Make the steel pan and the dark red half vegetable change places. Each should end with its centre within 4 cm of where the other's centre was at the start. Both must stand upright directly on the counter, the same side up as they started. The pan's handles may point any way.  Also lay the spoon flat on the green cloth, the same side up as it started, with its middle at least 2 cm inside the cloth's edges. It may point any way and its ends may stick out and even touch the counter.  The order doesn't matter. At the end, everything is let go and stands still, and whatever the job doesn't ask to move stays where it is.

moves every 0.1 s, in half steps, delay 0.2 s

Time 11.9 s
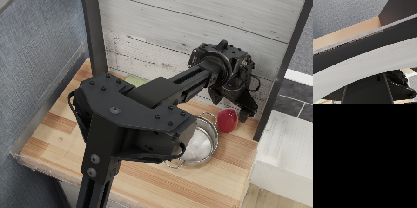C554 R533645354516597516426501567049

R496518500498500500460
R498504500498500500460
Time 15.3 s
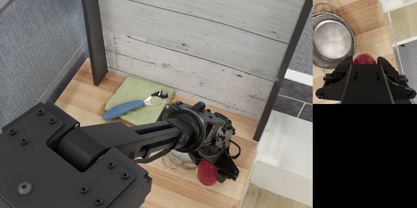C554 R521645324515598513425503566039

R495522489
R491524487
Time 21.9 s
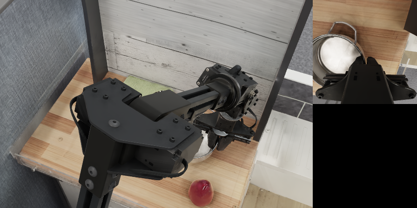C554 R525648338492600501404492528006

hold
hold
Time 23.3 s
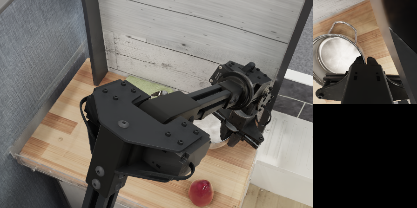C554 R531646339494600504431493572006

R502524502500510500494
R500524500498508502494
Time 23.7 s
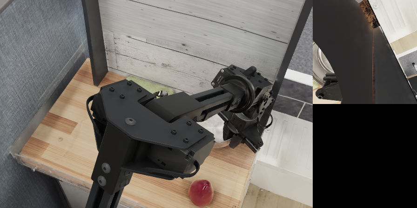C554 R532649340495600505440493579006

R500520500500506500495
R498514498498504502519
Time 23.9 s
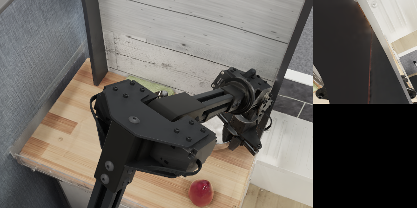C554 R532650340495600505442493581006

R498510498500502502519
R498510498500502502514
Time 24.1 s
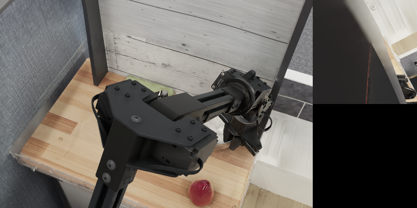C554 R532651340496600506443493582008

R496510498
R498508500
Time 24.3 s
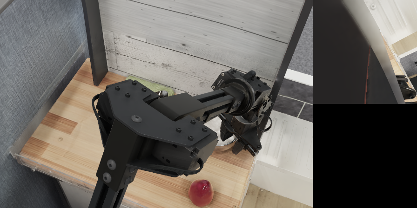C554 R532651340496600506443493582023

R498508500
R498506500
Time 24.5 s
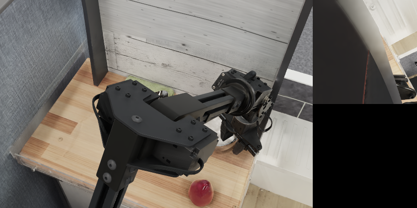C554 R533651340496600506443493582023

hold
hold
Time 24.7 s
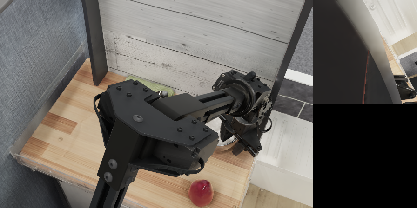C554 R533652340496600506443493582023

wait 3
R502470498
R504438496
R485448472498492498527
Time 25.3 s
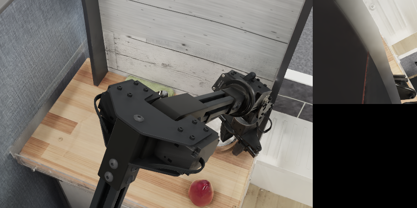C554 R533652340496600505444493582023

R473462455499486492527
R467478452496484496515
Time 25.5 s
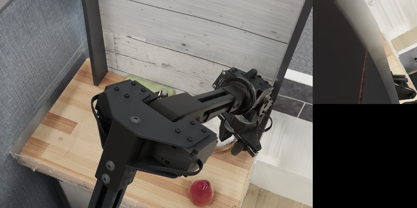C554 R532648339494600504444493582029

R467486452496484496500
R467486450499484494500
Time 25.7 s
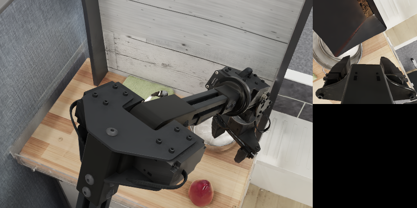C554 R529645334495600503440495580049

R469488452496484496500
R485490474498490498500
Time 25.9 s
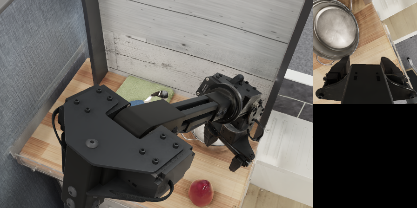C554 R525644330497600502436496577050

R488494479500492498500
R485496474500490496500
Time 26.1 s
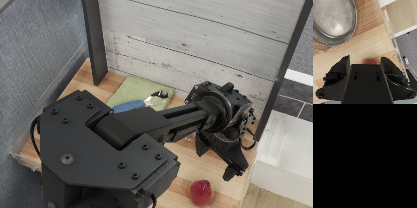C554 R523644326497600501433498574050

R484494476498492496500
R488494481498492498500
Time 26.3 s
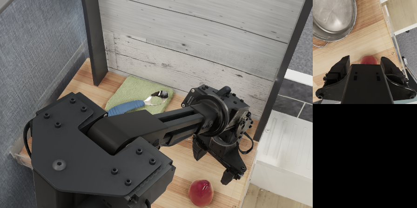C554 R521644324498600500431498572050

R490496485498492498500
R491498487500494498500
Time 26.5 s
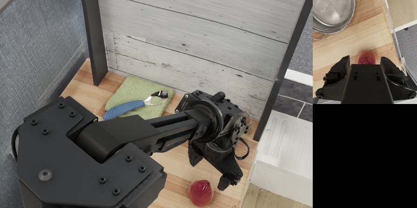C554 R520643321498600499429499571050

R491496487500494498500
R491496487498494498500
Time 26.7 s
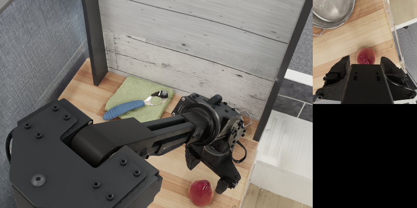C554 R519643320498600499428500570050

R492496485498494498500
R495496491
